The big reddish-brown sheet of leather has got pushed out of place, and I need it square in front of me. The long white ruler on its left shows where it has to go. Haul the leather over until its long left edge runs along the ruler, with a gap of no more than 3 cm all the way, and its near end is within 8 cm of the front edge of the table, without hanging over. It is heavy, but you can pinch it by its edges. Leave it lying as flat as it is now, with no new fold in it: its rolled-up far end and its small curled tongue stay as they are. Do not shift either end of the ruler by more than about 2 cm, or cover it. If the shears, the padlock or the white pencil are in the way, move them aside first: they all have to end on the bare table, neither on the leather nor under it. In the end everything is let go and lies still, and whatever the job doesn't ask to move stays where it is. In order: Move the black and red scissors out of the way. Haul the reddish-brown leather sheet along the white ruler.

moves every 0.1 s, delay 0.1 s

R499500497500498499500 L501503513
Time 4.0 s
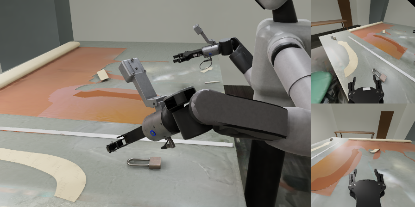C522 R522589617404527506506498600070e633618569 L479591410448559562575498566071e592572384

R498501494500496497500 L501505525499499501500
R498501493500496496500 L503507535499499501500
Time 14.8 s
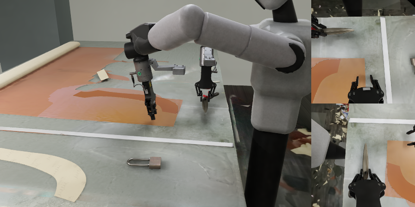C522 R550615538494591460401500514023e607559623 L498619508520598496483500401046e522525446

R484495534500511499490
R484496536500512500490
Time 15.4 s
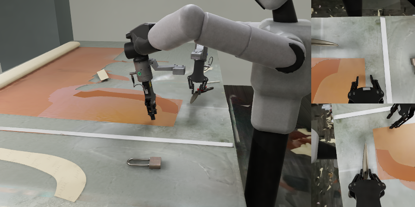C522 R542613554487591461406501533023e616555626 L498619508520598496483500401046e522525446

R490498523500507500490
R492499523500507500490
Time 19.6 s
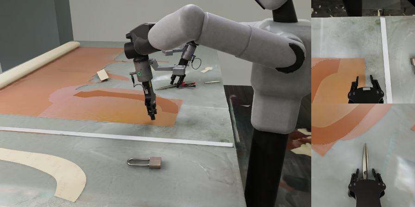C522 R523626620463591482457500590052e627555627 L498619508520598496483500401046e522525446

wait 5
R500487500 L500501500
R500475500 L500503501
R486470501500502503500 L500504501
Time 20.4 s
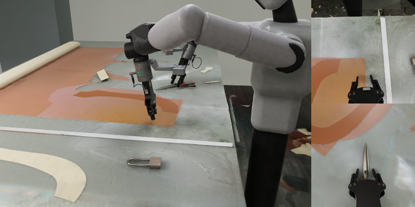C522 R524624620464591482457501590052e627555627 L498619508520598496483500401046e522525446

R474473501499504506500 L500505500e502493507
R473479499499503506500 L500505499e502491507
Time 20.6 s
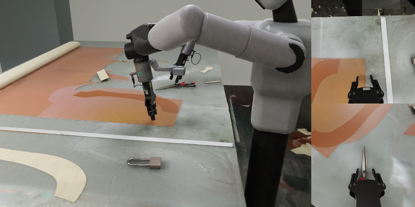C522 R520618620461590482459500591052e626554627 L498620508520598497483500401046e522525447

R471486499499504506500 L498503498
R465490498498506507500 L499503499
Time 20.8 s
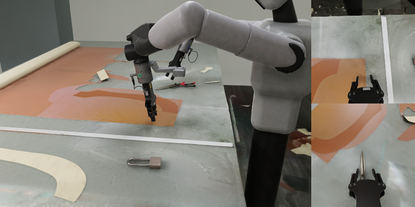C522 R515614620457588483461499592052e623555627 L498621508520598496483500401046e523523448

R464493497498506507500 L500504500
R465496497498506506500 L500505500
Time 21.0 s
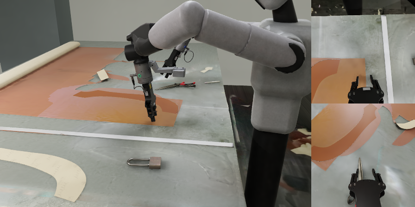C522 R507612620451586484465498594052e620556626 L498621508520598496483500401046e523523449

R465497497498506506500 L500505500
R465498496498506506500 L499505500
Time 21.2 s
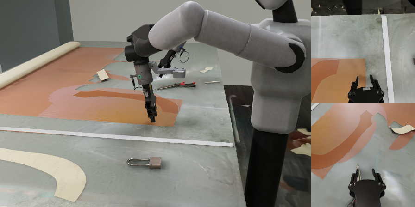C522 R500611620446583485470497595052e616558625 L498622508520598496483500402046e523524449

R464499495498507506500 L499505499
R463500494498507506500 L500505499
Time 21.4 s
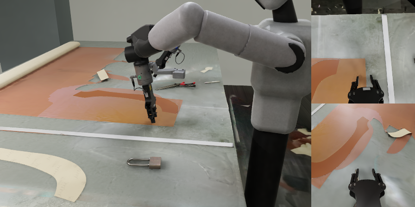C522 R493610619442580487475497597052e611561624 L498623508520598496483500402046e523524449

R465501494498507506500 L500504500
R465502494498508506495 L500504500
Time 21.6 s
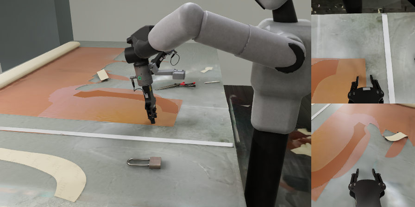C522 R485610619437577490480497598052e607563622 L498623508520598496483500402046e522525449

R464504493498509506495 L500504499
R464505492498508505500 L500503499
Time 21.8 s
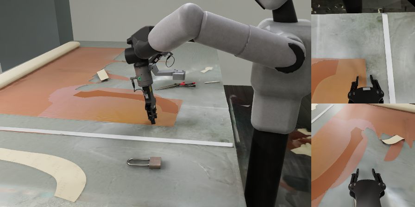C522 R478610618433574494487497599050e602566620 L498624508520598496483500402046e522525449

R465507491498508505500 L500503499
R464507492499510505500 L500503500
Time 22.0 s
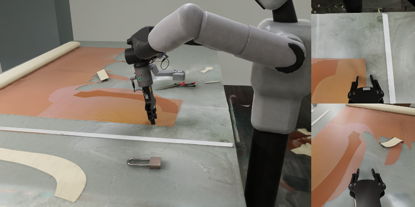C522 R471611617430571497494497600049e597569617 L498624508520598496483500402046e522525449

R466509491499510505500 L500504500
R466510489498509505500 L499504500
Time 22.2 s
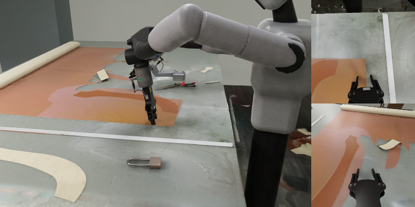C522 R463612616427568503502497600048e592572613 L498625508520598496483500402046e522525449

R467512491498510504500 L499503499
R470512491499510503500 L500503499
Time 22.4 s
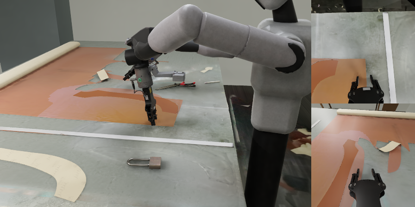C522 R457614615425566508509498600048e587575608 L498625508520598496483500402046e522526449

R481508492499505502500 L500502499
R488510494499503501500 L500503499
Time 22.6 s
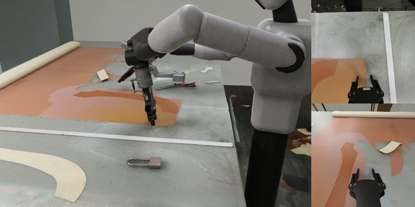C522 R451616614424564512515499599048e582576604 L498625508520598496483500402046e522526449

R491513499500503501500 L500503499
R492514496500502501500 L500503499
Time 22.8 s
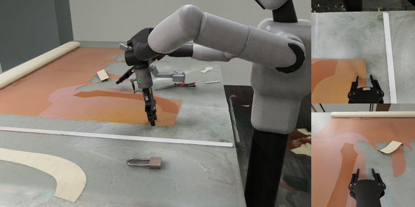C522 R449618613424563514518500598048e580577602 L498626508520598496483500402046e522526449

R494513498 L500502500
R496509498500501500500
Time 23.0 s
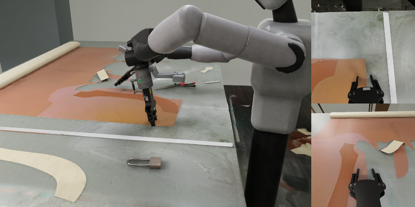C522 R448621613424563515519500598048e579578600 L498626508520598496483500402046e522526449

R498507499 L499502500
R499507499 L499502499
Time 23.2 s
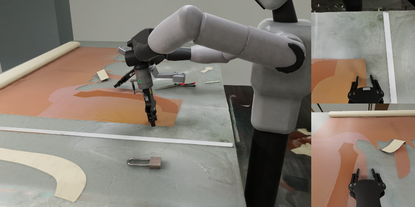C522 R447622613424563515520500598048e578578599 L498626508520598496483500402046e522526449

R501509499 L500502499
R500508498
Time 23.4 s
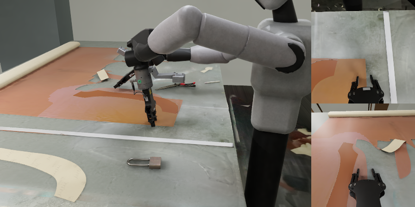C522 R447623613423562516520500598048e578578599 L498626508520598496483500401046e522526450

R500508499 L500502500
R500508499
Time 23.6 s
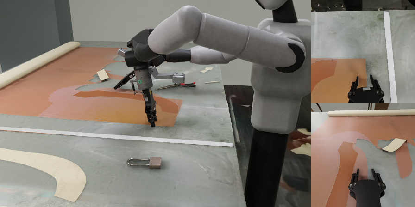C522 R447625613423562516520500598048e578579598 L498627508520598496483500401046e522526450

R500505499
R500502498
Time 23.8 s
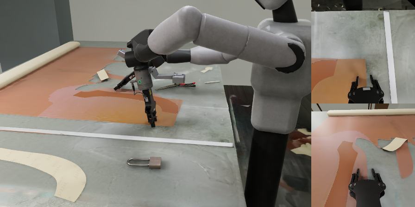C522 R447626613424563516520500598048e578579598 L498627508520598496483500401046e522527450

hold
hold
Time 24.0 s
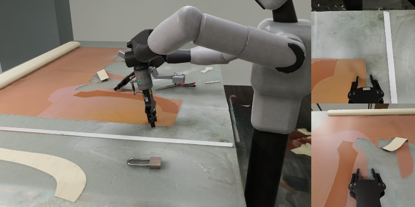C522 R447626613424563516520500598048e578579598 L498627508520598496483500401046e522527450

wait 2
R500502499 L500502500
R500504500 L500503500
R500504500500500500460 L501502500501500500460
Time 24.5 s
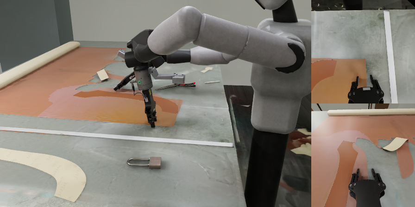C522 R447626613423562515520500598048e578579598 L498627508520598496483500401046e522527450

R501503500500500499460 L500501500501499500460
R502503502500501499465 L500501498500499500466
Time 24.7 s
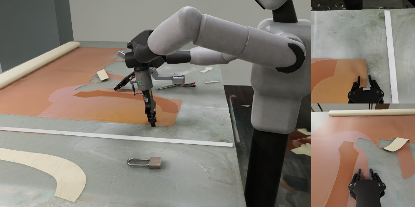C522 R446626612423562515519500598026e578579598 L498628508519598497483500401024e522527450

R501503500499500499483 L500500500500500500486
R500502497499499500491 L501499502501500500491
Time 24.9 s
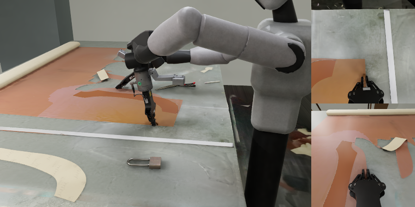C522 R447626614424562516520499598010e578579598 L498628507520598496483500401010e522527449

R500502497499499500491 L501499502501500500491
R500501497500500500491 L500499502500500499491
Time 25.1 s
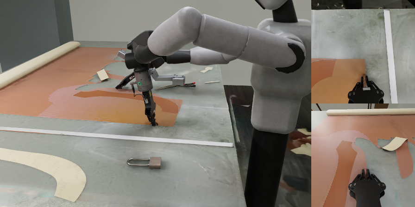C522 R447627614424562516520500598010e578579598 L498628507519598496483500401010e522527449

R500501496 L500499502
R500502496 L500499502
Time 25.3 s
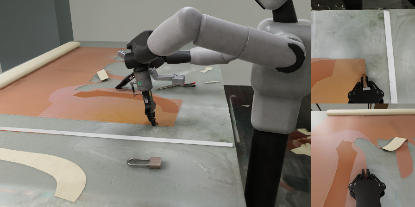C522 R447626614424562517520499598010e578579598 L498628507520598496483500401010e522527449

R500502497
R500502497
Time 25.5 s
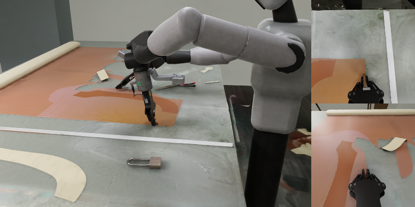C522 R447626614424562517521499598010e578579598 L498628507520598496483500401010e522527450

R500502497
R500502497
R500502497
R500502497
R501497497 L500495501
R501493497 L500491500
R502496497 L501494496
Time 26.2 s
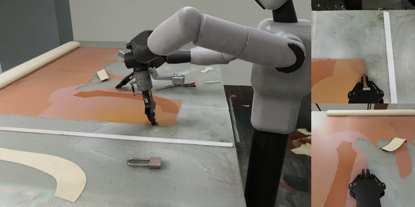C522 R447625613423562517521499598010e578579598 L498627507520598496483499401010e522527449

R504501497499499498491 L503499493499500500491
R509504494 L507502488497501500491
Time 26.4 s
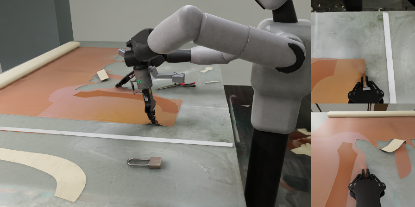C522 R447624613423562517521499598010e578579598 L498626507520598497484500401010e522526449

R513506491 L512504483496501500491
R518509486 L517505478497501499491
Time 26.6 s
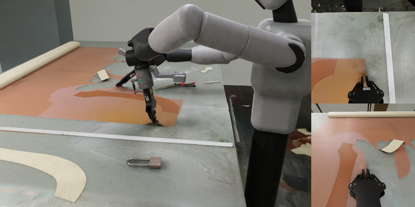C522 R448623613423562517521499598010e580580599 L499626507519598497484500401010e522525447

R521509483 L520505475497501499491
R522509481 L522504474497500499491
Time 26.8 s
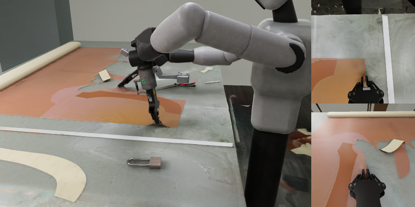C522 R451623610423562517521499598010e583582601 L502626505519598497483500401010e523524444

R522508481499498498491 L523504475497500499491e504501476
R522508481499498498491 L523504475497501499491e503503476
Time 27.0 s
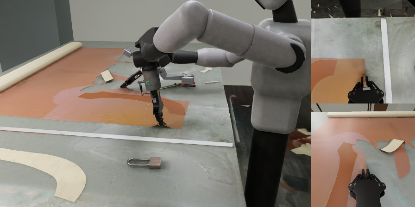C522 R455623608423562517521499598010e586584602 L506626502519598497484500401010e524523440

R522508482499498498491 L523504476497501498491
R522508482 L524504476497501498491
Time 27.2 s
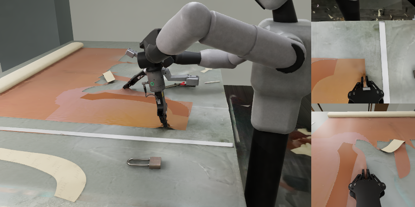C522 R459623605423562516520499598010e589586603 L510626499519598497484500401010e525523436

R522508481e516515498 L524504476497500498491
R522508481499498498491e516516497 L524504476497500498491
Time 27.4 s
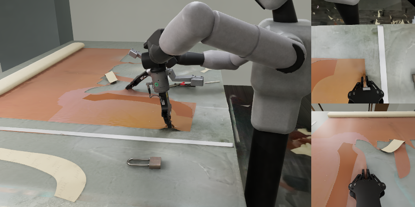C522 R462623602423562516520499598010e592588603 L514626496519598497484500401010e526523432

R521508481498498498491 L524504476497500499491
R521508480 L524505476497501499491e506506478
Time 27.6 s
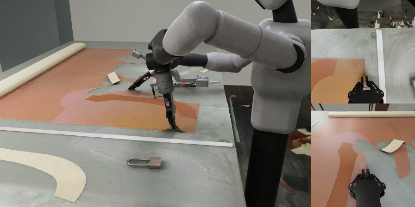C522 R466623599423562516519499598010e595591603 L518625494519598497485500401010e527522428

R522508480 L525504476497501498491e506508478
R522508480 L526504476497500497491
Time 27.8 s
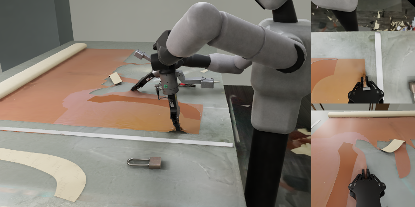C522 R469623596423562515519499598010e598593603 L522626491519598497485500401010e529523424

R522508480 L526504477497500498491
R515508486 L518504482497501498491
